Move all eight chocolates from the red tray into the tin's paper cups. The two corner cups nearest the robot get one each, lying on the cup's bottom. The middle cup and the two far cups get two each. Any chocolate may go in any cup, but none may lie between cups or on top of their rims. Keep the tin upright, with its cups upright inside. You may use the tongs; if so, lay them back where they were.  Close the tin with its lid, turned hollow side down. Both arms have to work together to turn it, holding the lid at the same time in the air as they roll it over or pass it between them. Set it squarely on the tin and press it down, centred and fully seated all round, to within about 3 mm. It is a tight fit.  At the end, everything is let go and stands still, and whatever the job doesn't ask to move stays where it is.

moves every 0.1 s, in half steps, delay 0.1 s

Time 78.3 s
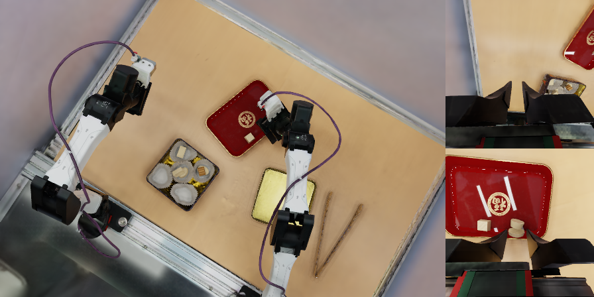C582 R540865325454575548572499569048 L442829335521587545591500458027

R501504497
hold
hold
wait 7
R501502497500500500478
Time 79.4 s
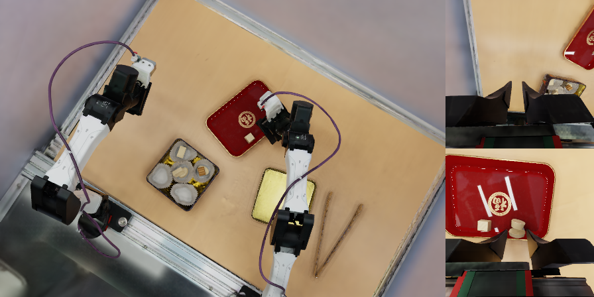C582 R540865325454575548572500569048 L442829335521587545591500458027

R501502497500500500478
R501502497500500500483
R499502498500500500490
R499502498500500500490
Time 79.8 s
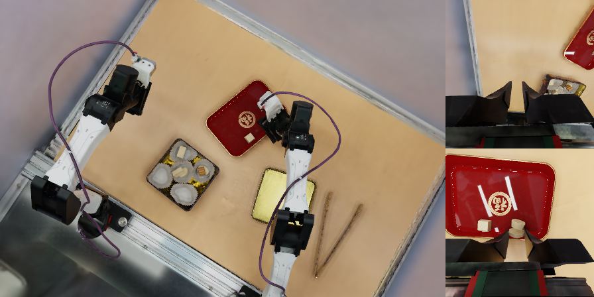C582 R540865325454575548572500569037 L442829335521587545591500458027

R499502498500500500490
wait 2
R502478499503500498490
R502456499508500498490
R501420497508510498490
R500382496509520499490
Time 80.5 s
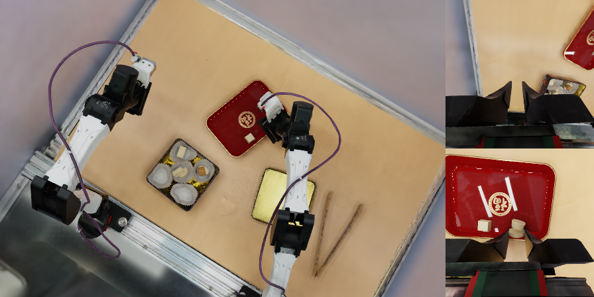C582 R540865324453574548572500569037 L442829335521587545591500458027

R484364489507536500490
R465354482508548502490
R443376472508550502490
R425404473511550503490
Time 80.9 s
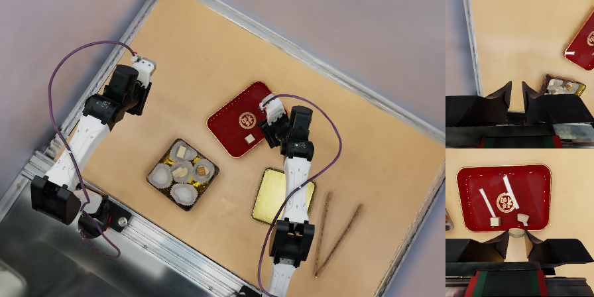C582 R538855318460576551581504558037 L442829335521587545591500458027

R433430483513546502490
R437446482513548502490
R444448485513548502490
R447442486515548502490
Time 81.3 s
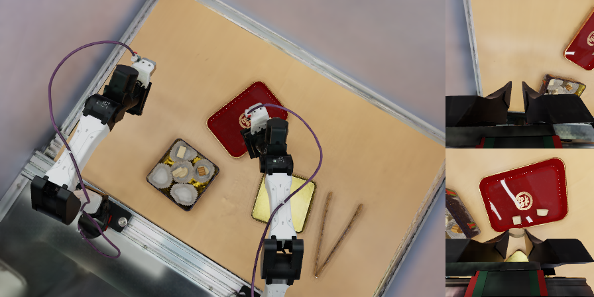C582 R526853308470579554590506542037 L442829335521587545591500458027

R439434486518548503490
R437432485520550502490
R438436484518548503490
R437440482518550503490
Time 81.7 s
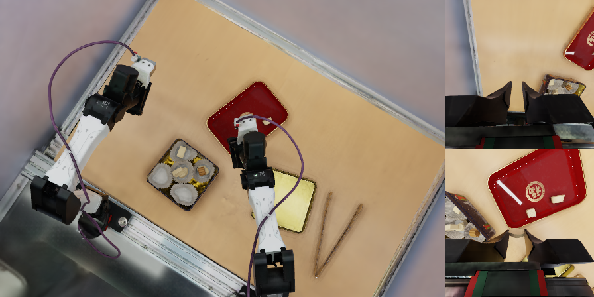C582 R516852300480580556597506525037 L442829335521587545591500458027

R438444480517552504490
R442448479517552504490
R440446476517552504490
R441446473515552505490
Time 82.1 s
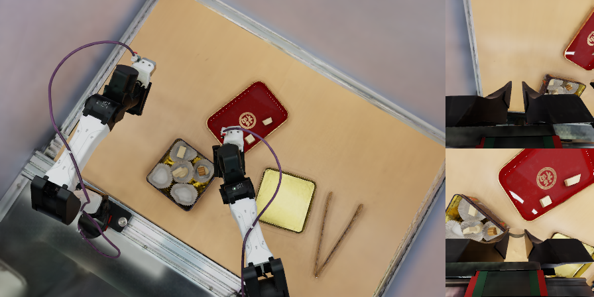C582 R504851292491581558600507507037 L442829335521587545591500458027

R444450471515552505490
R445454464512552504490
R445458456509554504490
R449460456507552503490
